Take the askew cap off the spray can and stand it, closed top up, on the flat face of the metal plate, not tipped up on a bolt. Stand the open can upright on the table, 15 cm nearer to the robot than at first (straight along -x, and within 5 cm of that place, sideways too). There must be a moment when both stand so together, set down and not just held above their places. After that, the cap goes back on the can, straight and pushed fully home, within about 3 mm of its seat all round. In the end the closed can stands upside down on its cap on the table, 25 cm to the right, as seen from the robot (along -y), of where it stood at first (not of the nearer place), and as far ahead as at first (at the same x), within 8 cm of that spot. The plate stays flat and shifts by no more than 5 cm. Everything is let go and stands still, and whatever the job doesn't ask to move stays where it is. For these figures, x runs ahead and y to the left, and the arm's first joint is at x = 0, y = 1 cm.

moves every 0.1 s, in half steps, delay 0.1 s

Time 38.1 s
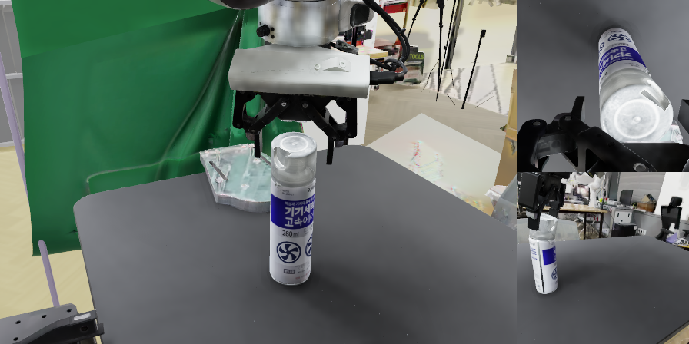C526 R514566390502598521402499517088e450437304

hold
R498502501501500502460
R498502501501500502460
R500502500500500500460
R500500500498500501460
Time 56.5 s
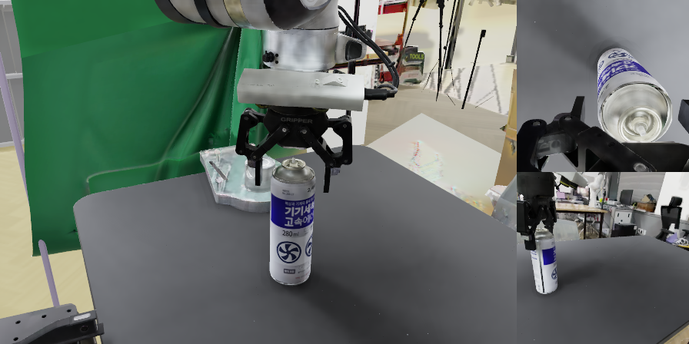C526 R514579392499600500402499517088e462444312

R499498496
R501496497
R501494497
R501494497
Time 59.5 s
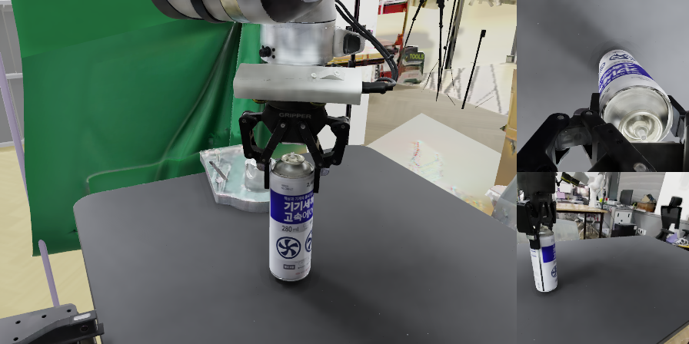C526 R513574391501600500402501518062e458442310

R418456465
R409474459
R408484457
R414486463
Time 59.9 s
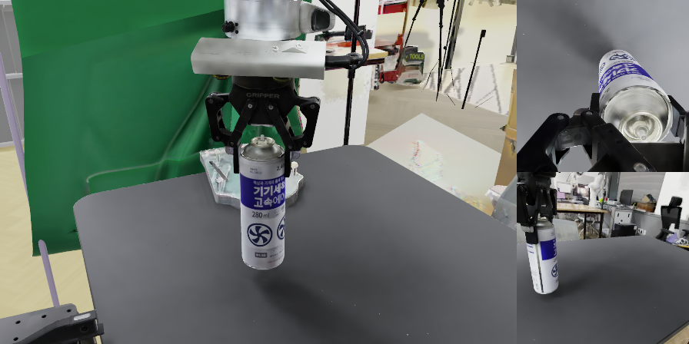C526 R501569386500600499402500517062e448437305

R412486467
R411484470
R416484473
R431502478
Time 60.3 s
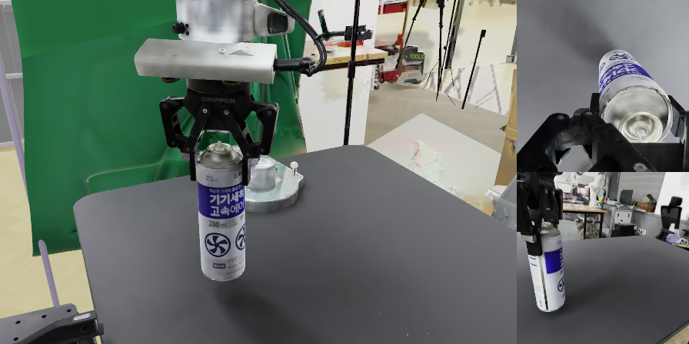C526 R487569381499600498402499517062e439435301

R448516486
R461526492
R470528498
R479520504
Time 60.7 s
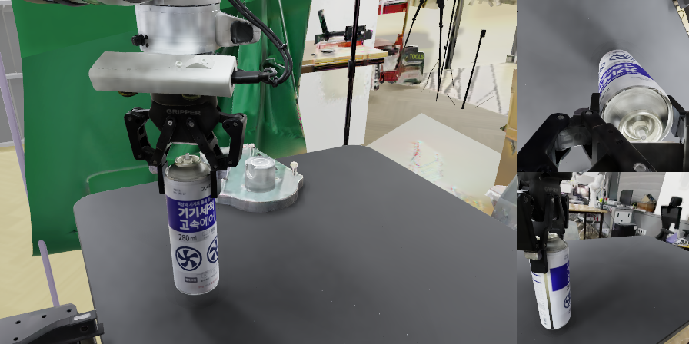C526 R481573377501600498401501517062e434434298

R486518511
R492518517
R494518520
R494516520
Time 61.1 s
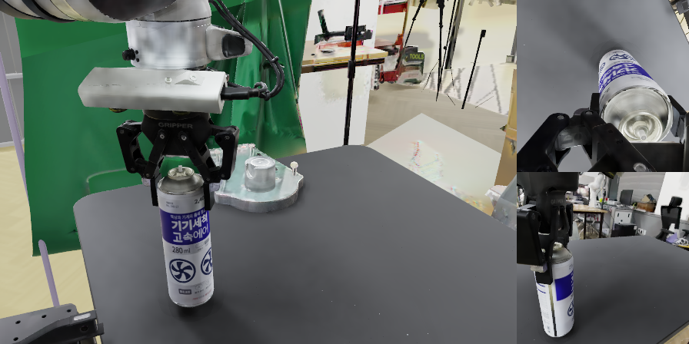C526 R480575376501600499402501517062e434434299

R497518521
R497518521
R499518520
R499518520
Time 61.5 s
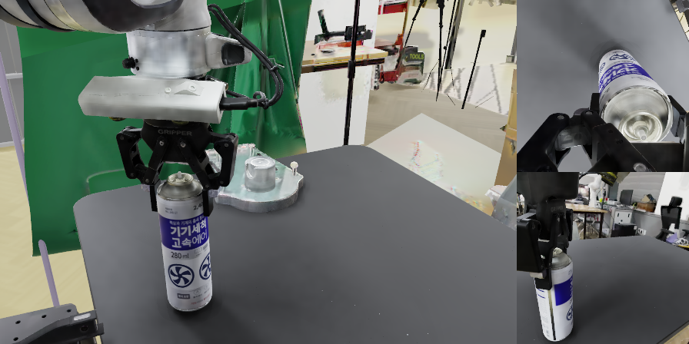C526 R479577376500600499402500518062e436434300

R500514519
R500510519
R500506519
R502502518
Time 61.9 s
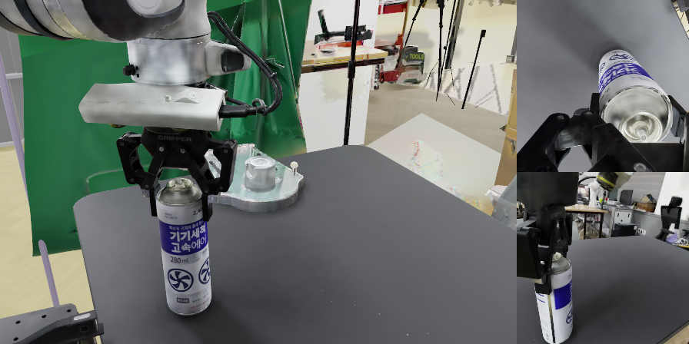C526 R479578376500600499402500518062e437434301

R502502518
R502502518
R501502516
R500502514
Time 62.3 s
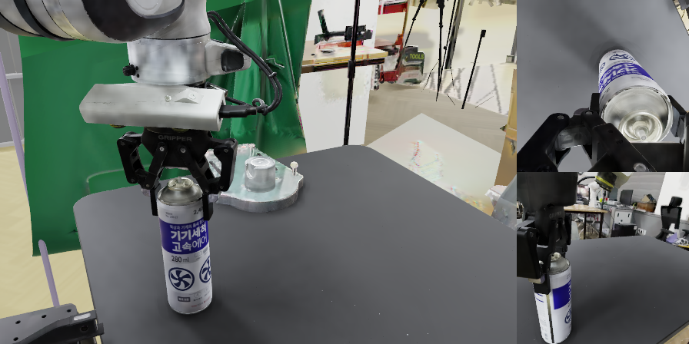C526 R479579377501600500402501517062e438435301

R499502510
R502502506
hold
hold
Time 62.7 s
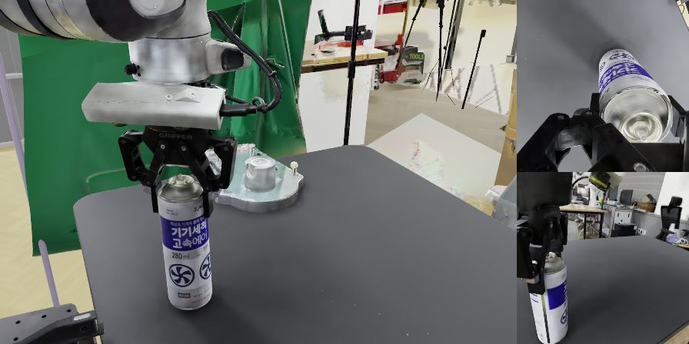C526 R479579379500600500402500517062e438435302

R501502497
R499502496
R499502496
R499502496
R499502496
R499502496
R499502496
R501502497498500501527
R500500500498500501527
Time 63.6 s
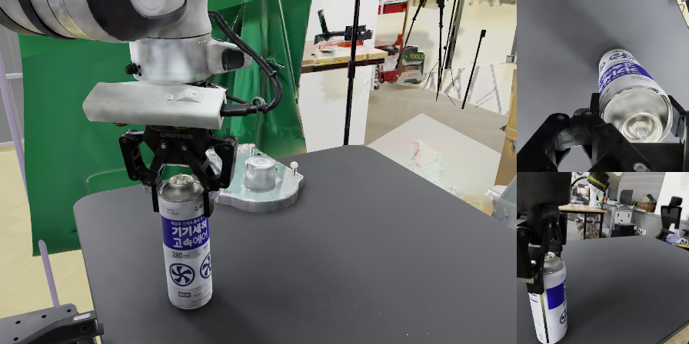C526 R479579379500600501402500517062e439435302

R500498500498500501527
R500494500500500500520
R499446503500500500512
R501398504
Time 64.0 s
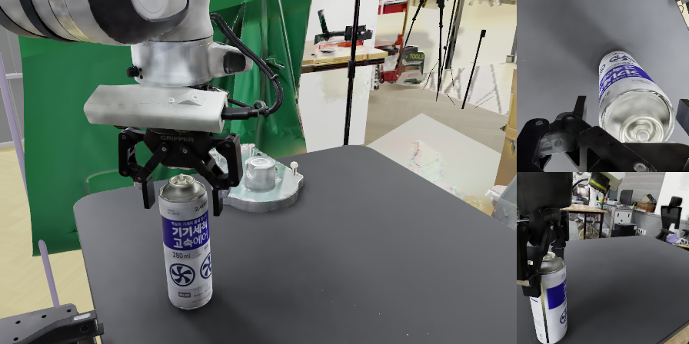C526 R479579378500600500402500518088e437435301

R502360513
R503336522
R508376545503494498500
R511426564503494501500
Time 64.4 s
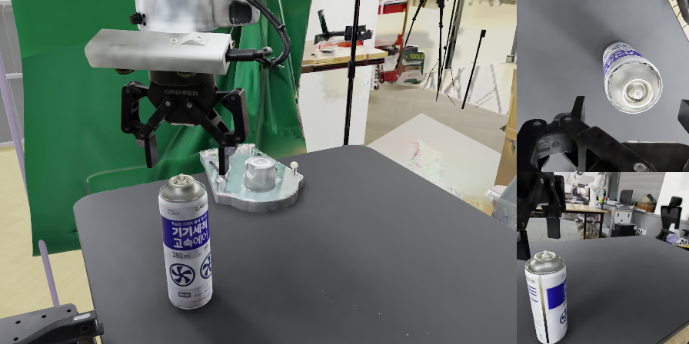C526 R482561382502600499402502520088e432434297

R512472581502494503500
R506496565499496506500
R514512572499498506500
R519518581499498506500
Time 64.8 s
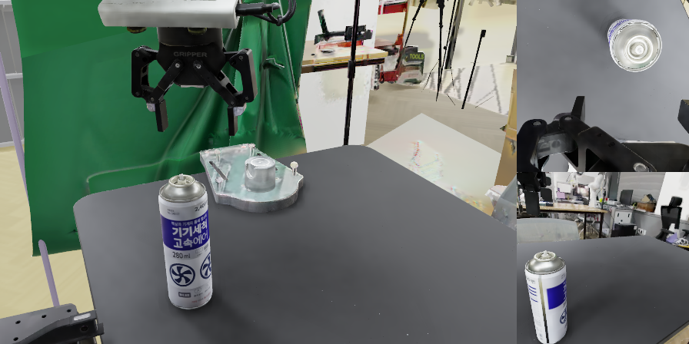C526 R484558391502600501402502518088e435434299

R522518593
R517512577
R518518579
R520520582
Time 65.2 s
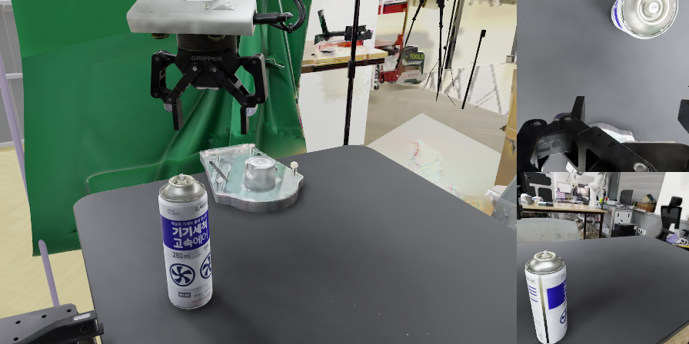C526 R488562401501600500402501517088e445437307

R522524593
R514518577
R511524579
R513528582
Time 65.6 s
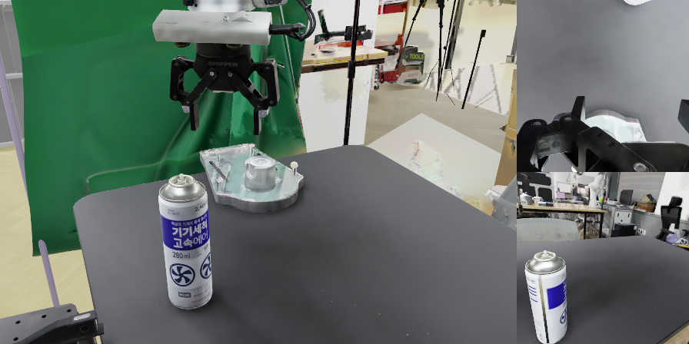C526 R492566411501600501402500518088e454442314

R517532589
R512524571
R515528571
R518528576
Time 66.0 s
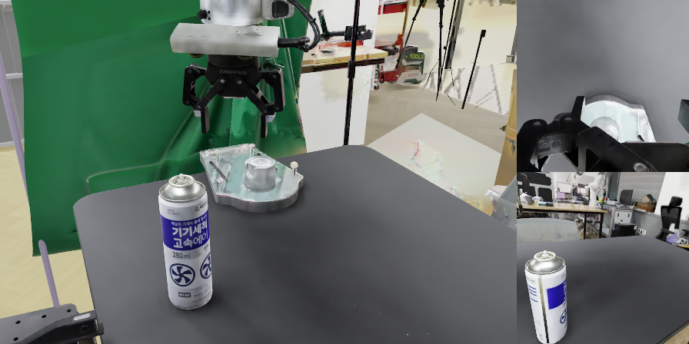C526 R494571421500600502402499518088e462449321

R522530586
R517522570
R516526573
R520528578
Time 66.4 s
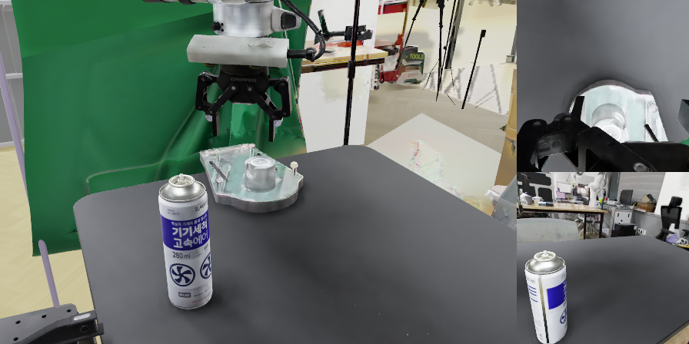C526 R498576431499600502402499518088e467456328

R523528583
R517522570
R514522565
R512516559
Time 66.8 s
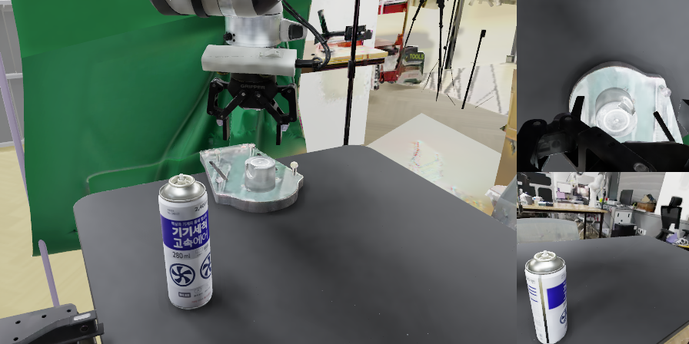C526 R501582440499600502402499518088e471464335

R510512553
R507506548
R506504542
R504500536
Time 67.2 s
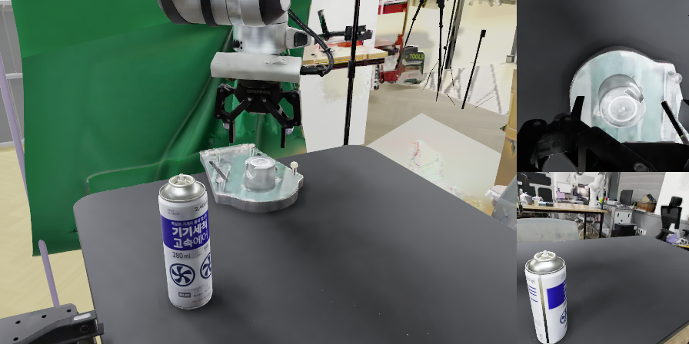C526 R503585446499600502402498518088e472471340

R502498532
R501496528
R500496526
R500496526
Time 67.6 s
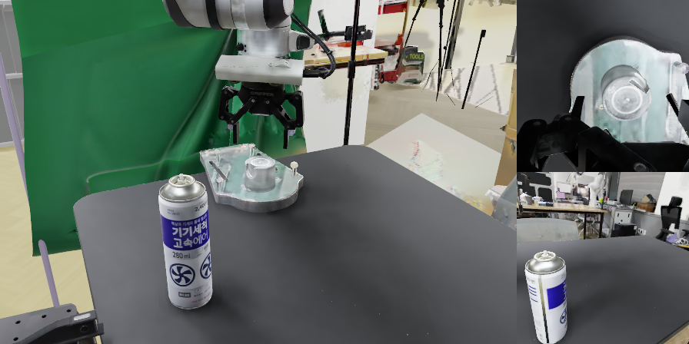C526 R504587449498600502402498519088e473475342

R497494521
R495490518496498498500
R493488512495496496500
R492486510495496496500
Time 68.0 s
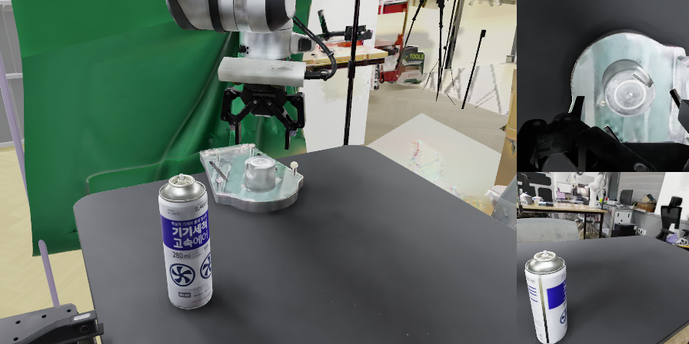C526 R505588450498600502402498519088e473477343

R491486508495496496500
R491486508
R493488507
R495492503
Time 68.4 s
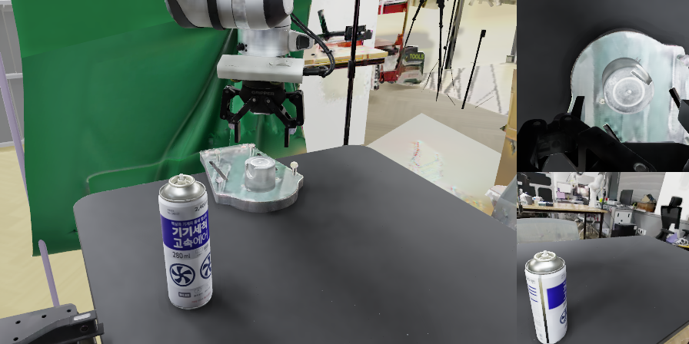C526 R504586451500600500402500518088e472477344

R497496499
hold
R501498497
R501498497
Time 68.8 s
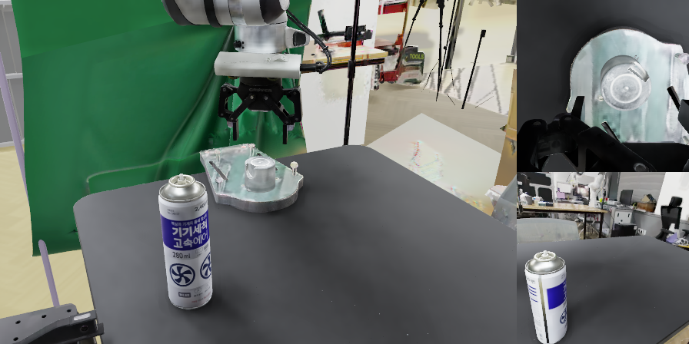C526 R504586452501600499402501517088e471478345

hold
R496498498
R496498498
R496498498
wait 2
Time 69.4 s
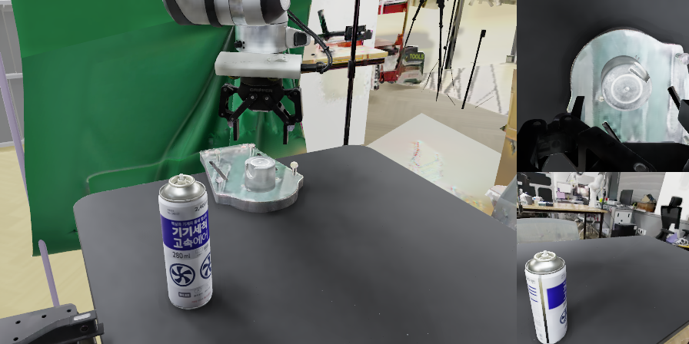C526 R504586452500600499402500518088e471478345

hold
R497526499
R497548499
R497564502
R499556506
R502554511
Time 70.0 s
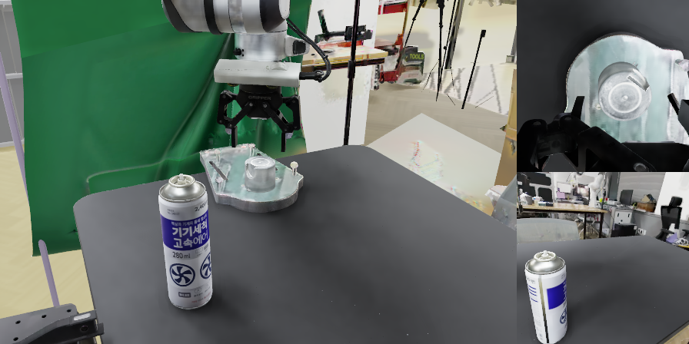C526 R503591450499600498402499518088e471479346

R504548514
R505542516505498497500
R507540515505498497500
R508536516504498495500
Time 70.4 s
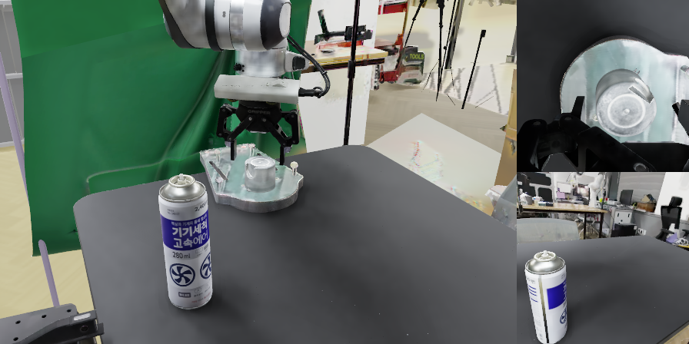C526 R503597450498600498402498518088e472482347

R508534516504498495500
R508532516504498495500
R508532519506498494500
R509530518506498494500
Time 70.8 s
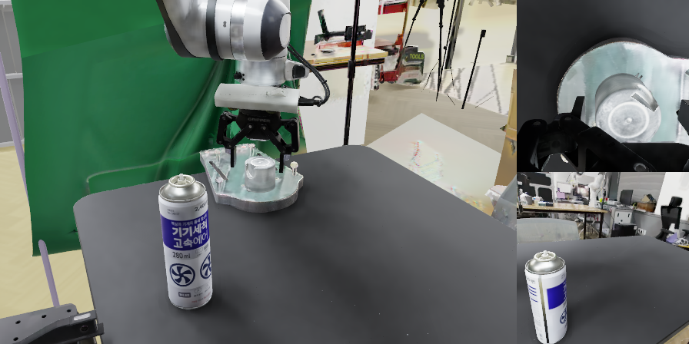C526 R502600450497600498402498518088e473484347

R509524518504498495500
R508518516503498493500
R509514518503498493500
R509512518503498493500
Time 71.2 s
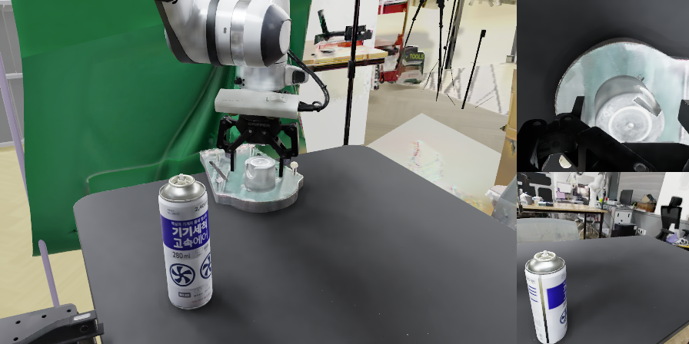C526 R502601450497600498402498518088e473485348

R509512518504498495500
R507512515504498495500
R507510510
R505506504
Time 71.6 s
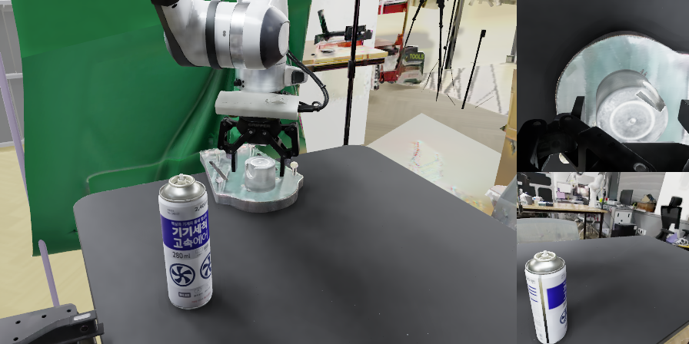C526 R503603452499600500401499517088e472486348

R502500503
hold
hold
hold
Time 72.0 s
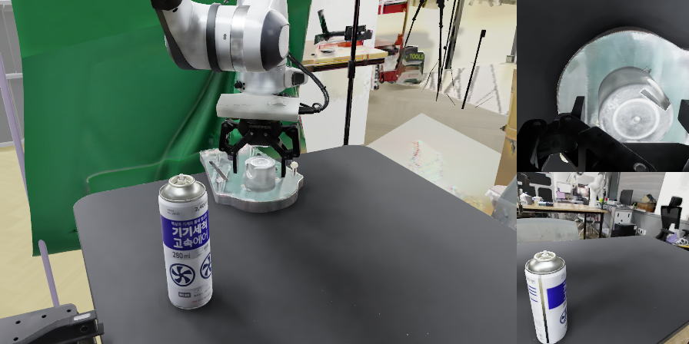C526 R504603452500600500401500517088e473486349

hold
R498500497
R498500497
R498500497
R498500497
R498500497
R498500497500502500460
R498500497500502500460
R498500497500502500460
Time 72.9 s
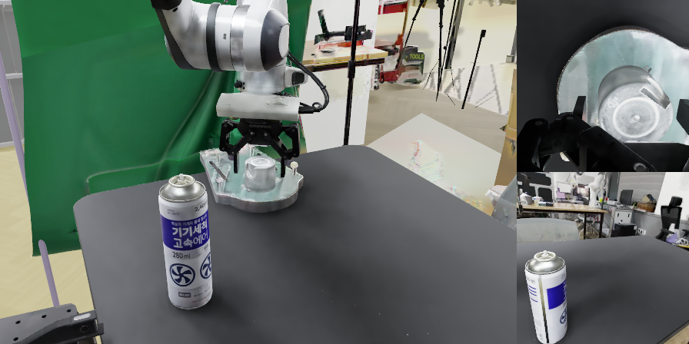C526 R504603452500600500401500517076e472486349

R498500497500500500460
R499498496500500500460
R501498497500500500460
R501498497500500500460
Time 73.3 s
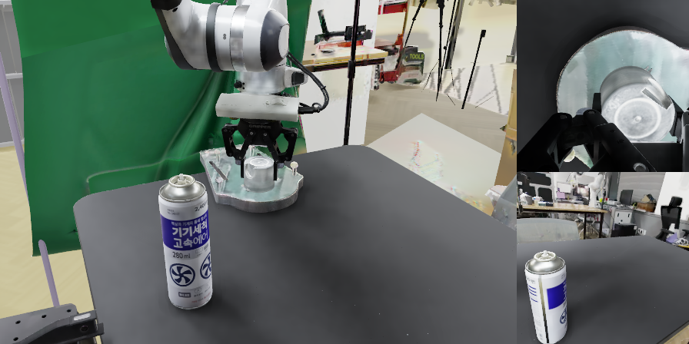C526 R504603452500600500402500517058e472486349

R501498497500500500460
hold
hold
hold
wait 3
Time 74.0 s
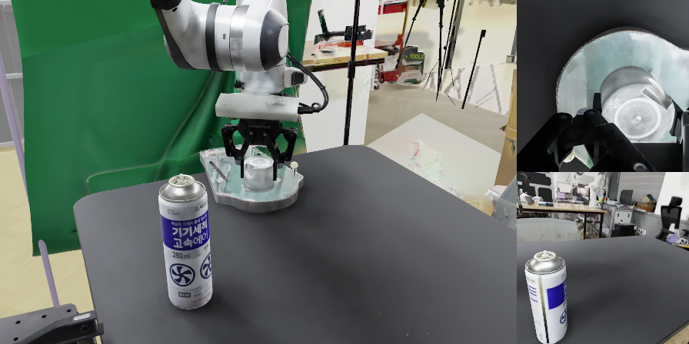C526 R503603452500600500402500517058e472486348

hold
hold
R502454499
R500408500
R492374481
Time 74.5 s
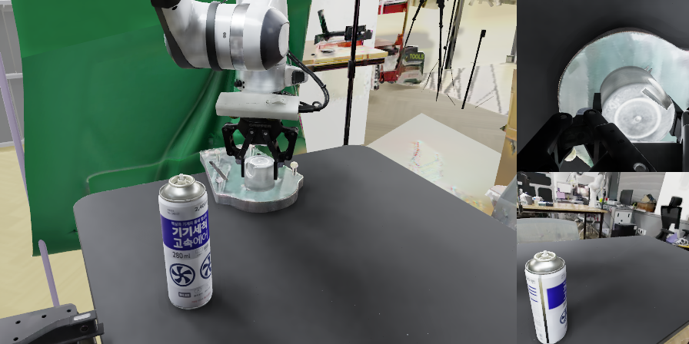C526 R505600453501600501402501517058e472483347

R480356458
R464372419496500505490
R451394388494500506490
R447422377494500506490
